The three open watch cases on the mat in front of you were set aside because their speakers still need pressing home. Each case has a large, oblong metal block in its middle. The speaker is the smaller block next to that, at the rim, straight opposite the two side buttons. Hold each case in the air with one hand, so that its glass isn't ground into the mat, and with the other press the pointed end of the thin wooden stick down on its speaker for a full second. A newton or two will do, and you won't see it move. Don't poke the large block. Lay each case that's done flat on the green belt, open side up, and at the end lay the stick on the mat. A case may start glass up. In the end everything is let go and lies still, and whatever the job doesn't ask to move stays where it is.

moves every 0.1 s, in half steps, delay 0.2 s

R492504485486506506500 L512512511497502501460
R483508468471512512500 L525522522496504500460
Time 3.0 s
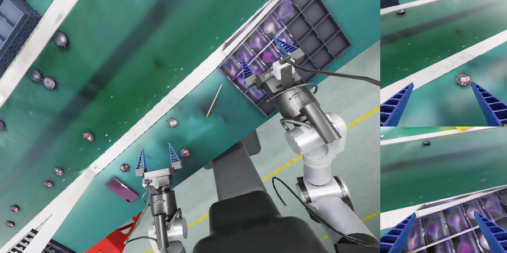C615 R550651244458559569586502551104e605614138 L468649160482557580597498524104e500588044

R470500457468514513500e492502519 L540530535495504497472
R470498450469514511500e501500519 L546534542494504499491
R476498465481508506500 L537524533e502528526
R476498465481508506500 L534528529496502498500e490526524
R471498451471512507500e496500520 L540542532496506500500
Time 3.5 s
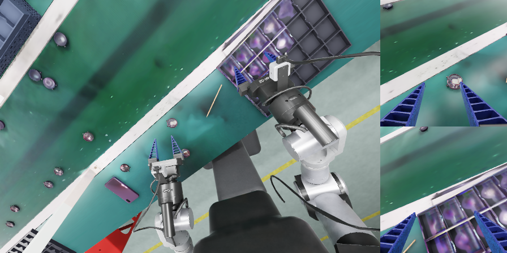C615 R545653235459571558590520539104e603615141 L475655166483561578598499522063e504595051

R475496462478508507500e515498528 L531532527
R475494462480506503500 L516530513496504500500
R470498446469512504500 L509536509493504501500e468518513
R460492438464514504500e474500536 L506524505e462512507
R462494439463516501500e481498544 L504508502
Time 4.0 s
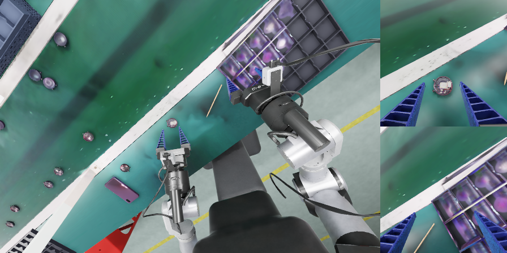C615 R539653223460581544592532524104e601615145 L481664172486563576598499519063e503600056

R464496440466514496460
R463500438466514496460
R463504438468516492460e458494532 Le474500498
R465508438468518488460e491486565 Le470500498
R467518442472516481470
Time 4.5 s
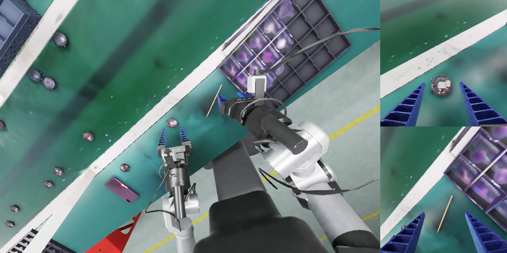C615 R530653207467592521594534498067e591614154 L482666172486565575598500518063e498601057

R474524450478516477485
R485518469488508485500e499478558
R491522482491506486500 Le474500498
R494528486492510485500 Le471500499
R491528482493510487500
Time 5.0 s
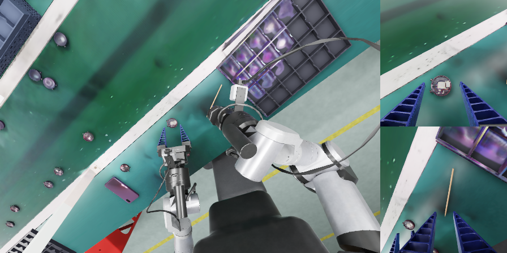C615 R524657195482598506596519478031e590610169 L482666172486565575598500518063e495602057

R493522487495508488500e491488525
R494518490496506491500e497484532
R500514500497504492500
R501514498497506492500 Le478500500
R499512497499506493500 Le478500500
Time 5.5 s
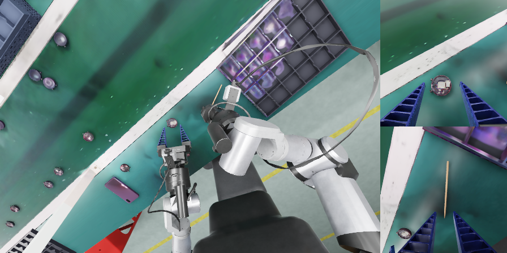C615 R522663192492600501595508470031e586607174 L482666172487565575598500518063e493602057

R499510497499506493500e499482531
R499510497499506493500e502478539
R503512504500502491500
R500508500
hold
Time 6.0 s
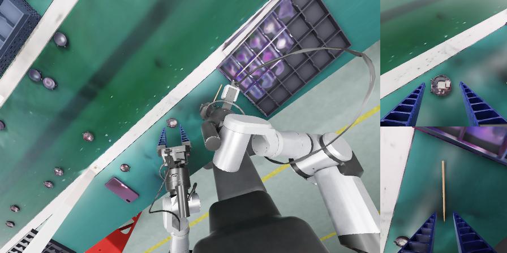C615 R522666191499600500593501464031e585604179 L482666172487565575598500518063e490602057

Re506492514 Le487500500
Re507492513 Le488500501
hold
hold
hold
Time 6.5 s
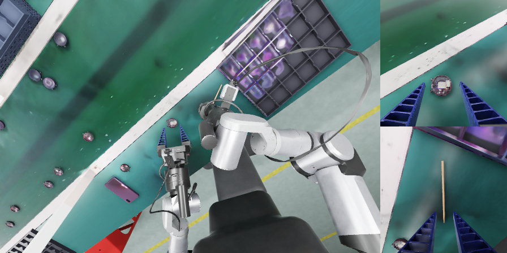C615 R522666191500600500593500464031e584603181 L482666172487565575598500518063e489602057

hold
L500502500
L500506500
L500510500
L498512499
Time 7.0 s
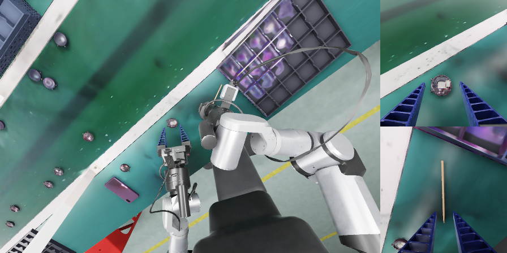C615 R522666191500600500593500464031e584603181 L482666172487565575598500518063e489602057

L497510501
L497510501
L497510501
L496508500
L496508500e487500502
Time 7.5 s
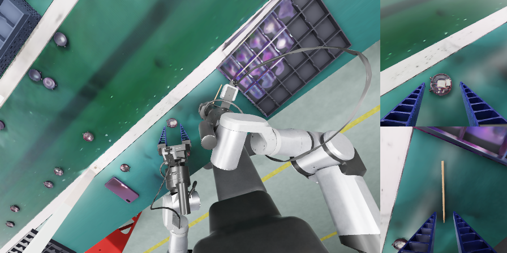C615 R522666191500600500593500464031e584603181 L482669172487565575598500517063e489602057

L497510501e487502502
L500510500
L500508500
L500508500
L499506502
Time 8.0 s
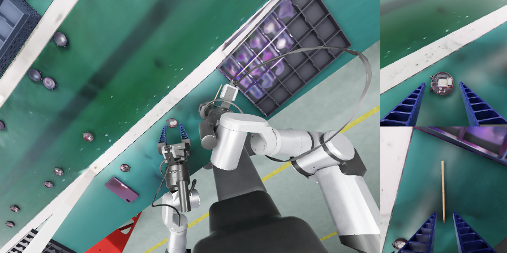C615 R522666191500600500593500464031e584603181 L482671172487565575598500518063e487602058

L499504502
L499504502
L497504501
L497504501
L497504501
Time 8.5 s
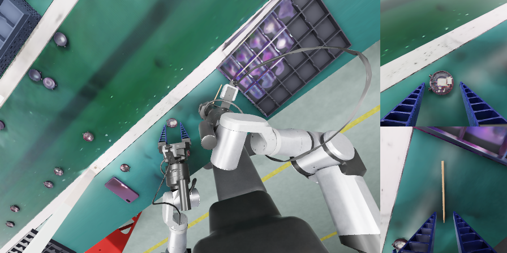C615 R522666191500600500593500464031e584603181 L482673172487565575598500517063e487603058

L497504501
L497504501e488500501
L499504502e487500502
L502504501
L501506498
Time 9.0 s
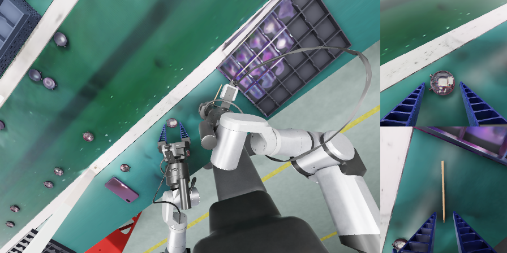C615 R522666191500600500593500464031e584603181 L481673172486564575598500518063e487603058

L499506497
L500500500
hold
hold
hold
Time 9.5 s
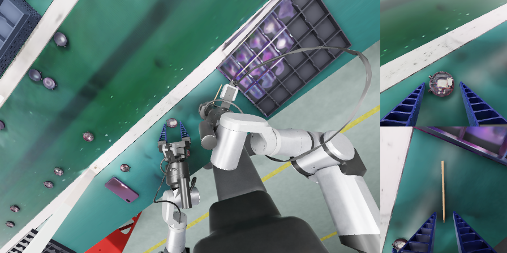C615 R522666191500600500593500464031e584603181 L482673172487564575598500518063e486603059

L500500500502500501460
L500500500502500501460
L501502498500500500473
L500502500500500500482
L500500500500500500482
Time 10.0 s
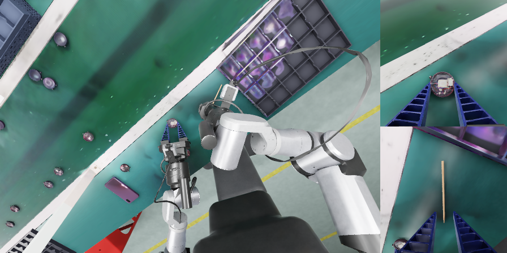C615 R522666191500600500593500464031e584603181 L482673172486564576598500517041e486603059

L498500499500500500482
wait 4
R501504498500502500487
R501508498500502500487
R501512498500500500492
R501514498e512484524
R501512498e512478533
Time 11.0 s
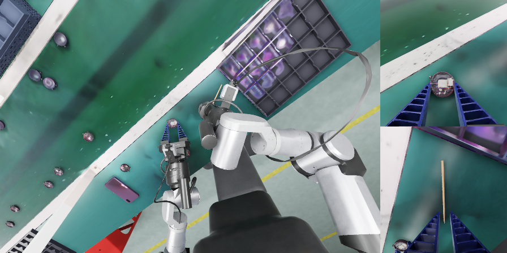C615 R522667191500600500593500464020e584603181 L482673172487564576598500517041e486603059

R503510504
R498512499
R500512500
R499512497502502501500e506486519
R499514497e505484521
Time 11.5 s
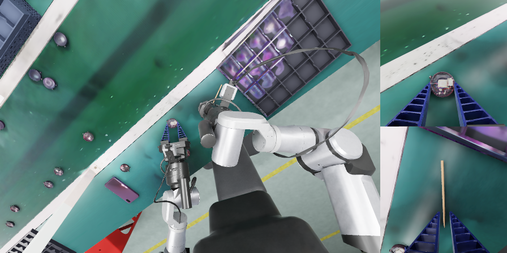C615 R522670191500600500593500464019e586600185 L482673172487564576598500518041e486603059

R502508501
R501508498
R500508500
R500508500e499490511
R501506498e500488513
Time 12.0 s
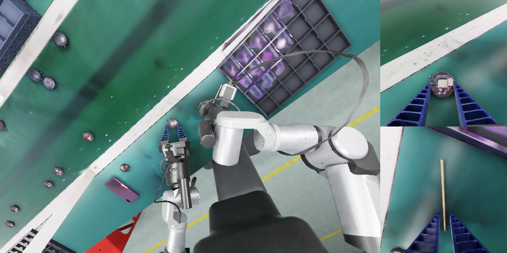C615 R522673191500600500593501463019e587598187 L482673172487564576598500518041e486603059

R501504503
R500504500
R500504500
R498506499
R500500500
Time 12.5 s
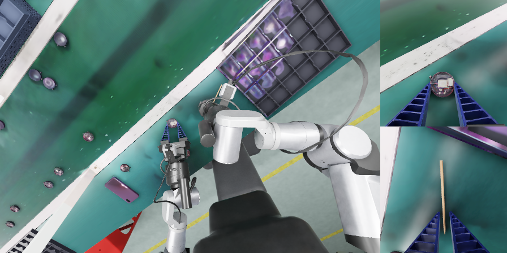C615 R522674191500600501593500463019e587597189 L482673172487564576598500518041e486603059

hold
R500498500
hold
R501498498500500500481
R501500498500500500481
R500500500500500500492
hold
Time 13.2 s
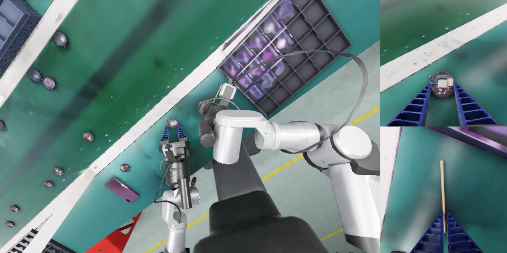C615 R522674191500600501593501463005e587597189 L482673172487564576598500518041e486603059

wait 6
R500490500 L500496500
R500478500 L500492500
R496464500512490511498 L501488503500504500490
R494456503524480519498 L503484504500506500490
R494454495526476520498 L503480506503508499490
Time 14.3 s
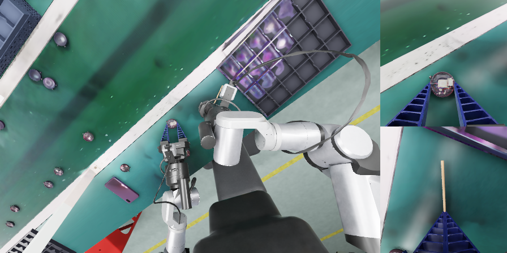C615 R522672190500600500593500463002e587596189 L481673172486564575598500518041e486603059

R491454495526476520498e542484515 L507478508503510499490
R487454495525474522498e540484514 L504478509502512501490
R486454497526474523498 L504478509502512501490
R485456494525476522498 L503480508503510499490
R487458491524476519498 L503480508501510498490
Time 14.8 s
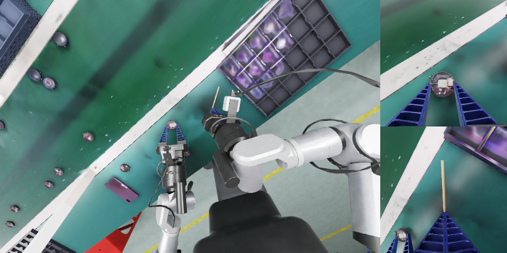C615 R519659192478595523596526487002e598594192 L481669172492565576599500510041e477601058

R483456493526476520498 L502480510502510501490
R482458491526476520498 L502480510502510501490
R481462490526476520498 L504482509501510498490
R477462488526476520498 L501482512502510501490
R476464490524476519498 L500482513502510501490
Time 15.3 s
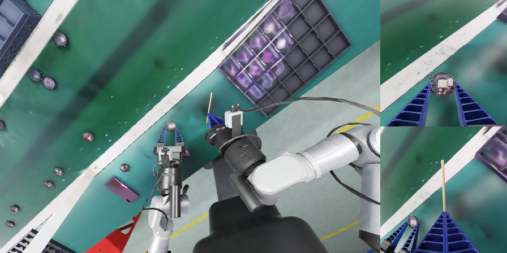C615 R515648192455581538589543515002e607592192 L480666173498565576600500502041e468599059

R473466491524476519498 L501484512503510499490
R472470492526476520498e532504483 L500482513503512499490
R471472487524476519498e531506480 L498484512502510501490
R470476489524478519498 L499482515502510501490
R466476491526478520498 L500484513500510500490
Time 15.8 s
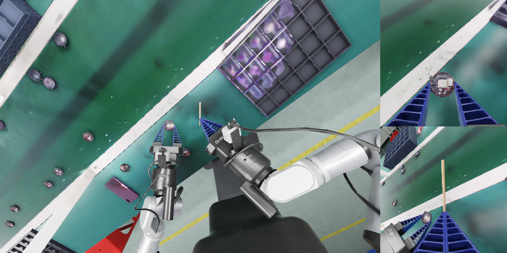C615 R507638191432560543573551544002e614591190 L479662175505565576600500494041e459596062

R467484489525476517498 L498484512502512501490
R464486490525476517498 L500486513503510499490
R462490491526478520498 L498486512501510498490
R463494489524478519498 L498486512500510500490
R462500487525478517498 L498486512502510501490
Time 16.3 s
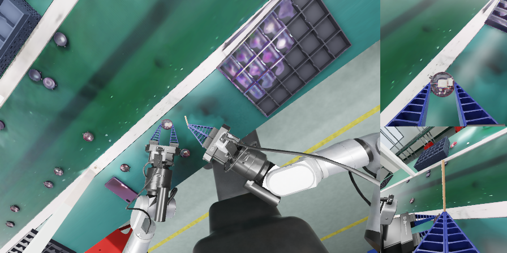C615 R497631189414535538551550570002e618593186 L478659178511565575599499486041e450592066

R458502489526478518498e499532463 L502486510502510501490
R460512490524478519498e498542444 L500486509502510501490
R467518494521482516498 L502486510501510498490
R482520500514490507498 L503490508501508498490
R488514501510492507498 L502494505502506501490
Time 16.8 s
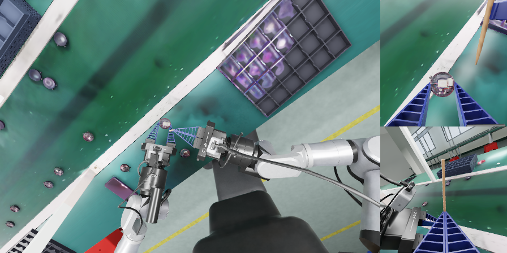C615 R486630185403510524526538589002e618599178 L477656180517565574598500478041e443588070

R492510498506494505498 L504498502
R493518496509492505498 L504498502500504500490
R490514493510490507498 L504496502
R489516494511490506498 L503494504500504500490
R493514496509492505498 L504496502
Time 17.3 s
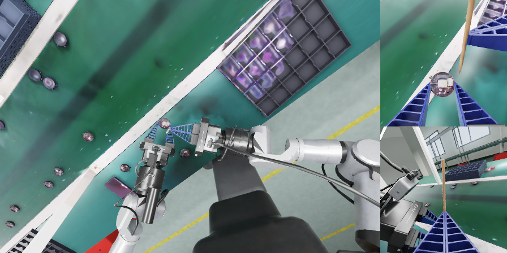C615 R483633184402501517517532593002e615603174 L477655180519565574597500475041e440585072

R496512495507496504498 L503496504
R497510494 L504498502
R497510494502496501498
R496510495
R496508498
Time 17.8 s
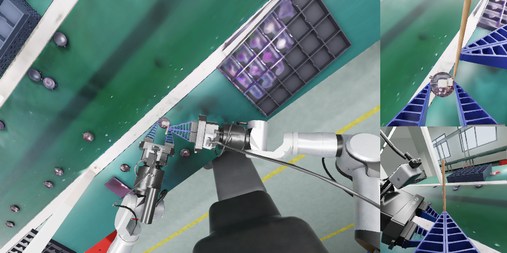C615 R482636183401497513512527596002e610602180 L477655181520565573596500474041e439585073

hold
hold
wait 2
R499502502
R498506504
R498506504
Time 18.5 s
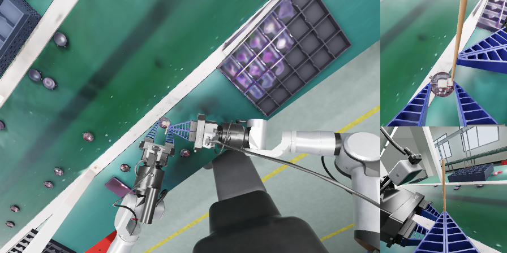C615 R481638183401497512510526596002e609601181 L477655181521565573596500473041e439584073

hold
R500502500
R499502497
R499502497
R500504500
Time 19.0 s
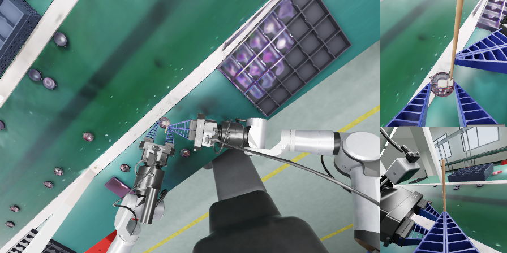C615 R481639183401497512510526596002e608601181 L477655181521565573596500473041e439584073

R500504500
R500504500
hold
R500504500
hold
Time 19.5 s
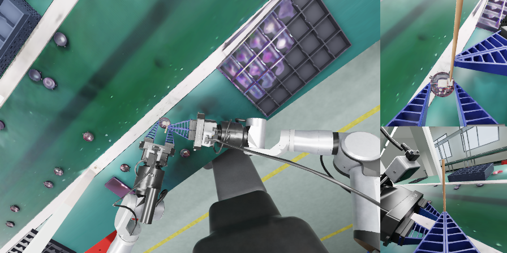C615 R481639183401497512510526596002e607601181 L477655181521565573596500473041e439584073

R500502500
R500502500
R499502497
R499504497
R500504500
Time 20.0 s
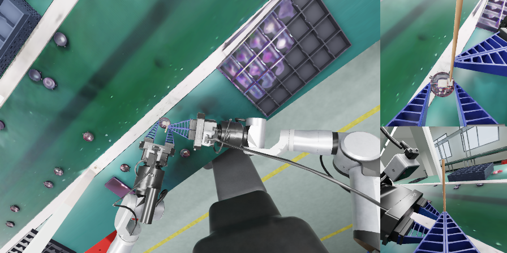C615 R481640183401497512510526596002e607602181 L477655181521565573596500473041e439584073

R500504500
R500502500
R500504500
R500504500
R500504500
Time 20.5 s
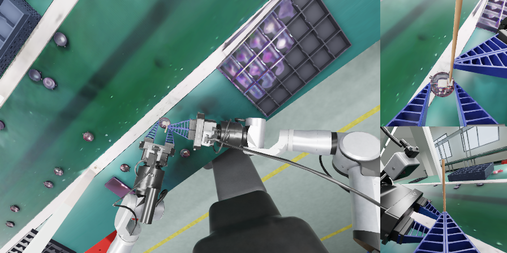C615 R481640183401496512510526596002e607602181 L477655181521565573596500473041e439584073

R500500500
hold
hold
hold
hold
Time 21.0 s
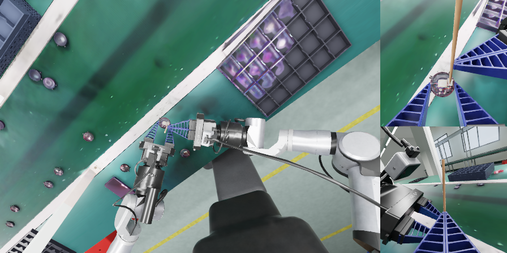C615 R480640183401496511510526596002e607602181 L477655181521565573596500473041e439584073

R502502501
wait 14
R500486504
R501470507
R510452515
R523444517
R517464511 L482510509500490500490
R502482501 L463520519502478501490
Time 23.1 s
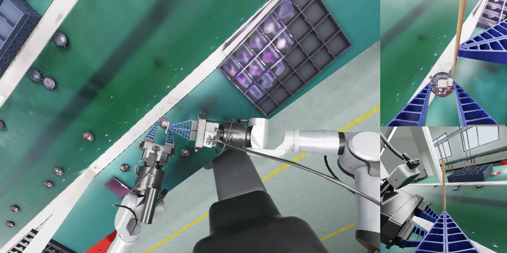C615 R482636184401497512511526596002e610600182 L477655181521565573596500473041e439584073

R496494498 L444530525500472500490
R496494498 L439530526498474499490
R496494498 L445522523499482502490
R496494498 L446522526499482502490
R496496498 L439526529500478500490
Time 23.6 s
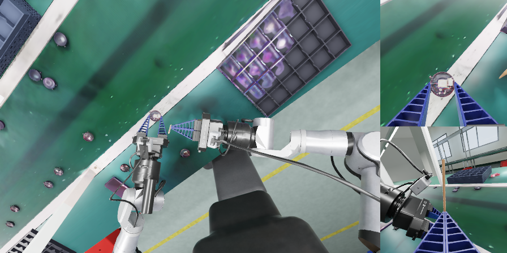C615 R484632186401497512511526596002e613598183 L467659187508564576600500490041e445592074

L446522526500480500490
L456528520500482500490
L462530516500484500490
L468530513500486500490
L472522510499488502490
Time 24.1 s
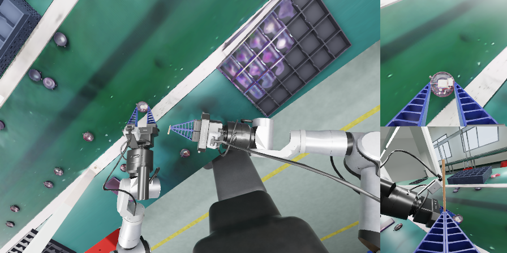C615 R484632186401497512510526596002e613598183 L455665193495564577600499506041e449598078

L480518508498492499490
L485518503500494500490
L490518502e516512504
L495518497
L493516496498496499490
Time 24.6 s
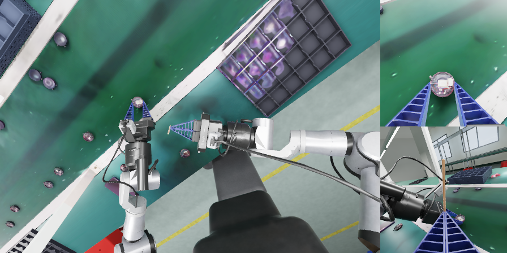C615 R484632186401497512510526596002e613598183 L450670196490563577599500514041e453602080

L495514497
L496514500
L493514501499498502490
L496510500
L499504497
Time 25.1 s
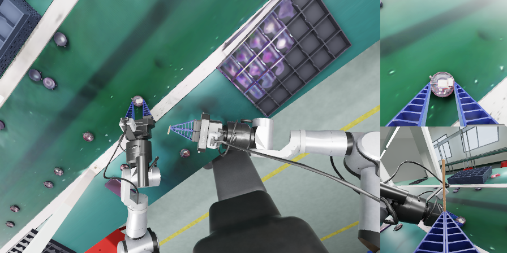C615 R484632186401497512510526596002e613598183 L449673196488564576599500515041e455604081

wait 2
L499504497
L499504497
L497502496
L498502499
L498502499
L498504499
L500504500
L502504501
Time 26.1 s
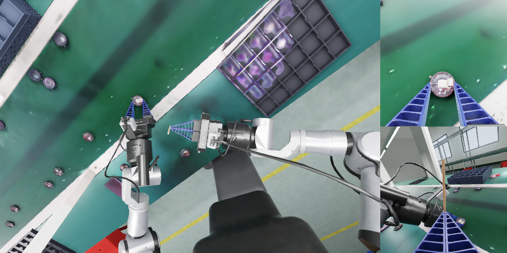C615 R484632186401497512510526596002e613598183 L449674195488564576599500516042e456604081

L502504501
L502504501
L500500500
hold
hold
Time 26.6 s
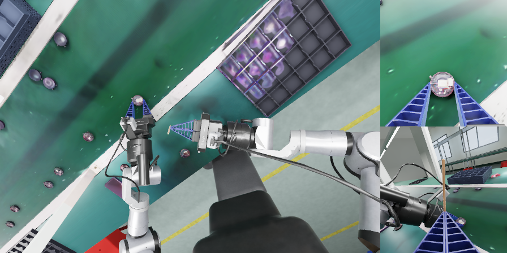C615 R484632186401497512510526596002e613598183 L449675196488564576599500516042e456604082

hold
L500500500500500500514
L500500500500500500513
L500500500500500500511
hold
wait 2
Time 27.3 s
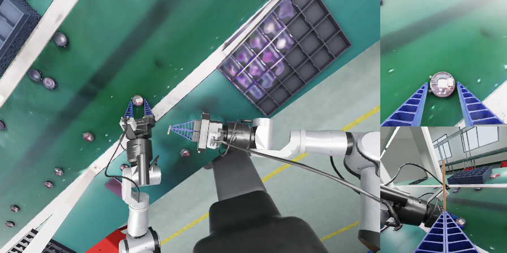C615 R484632186401497512510526596002e613598183 L449675196488564576599500516053e456604081

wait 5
L510480489500502500508
L519458476500506500509
L530458459500514500505
L538468450500520500500
L543476444500522500500
L546480443500522500500
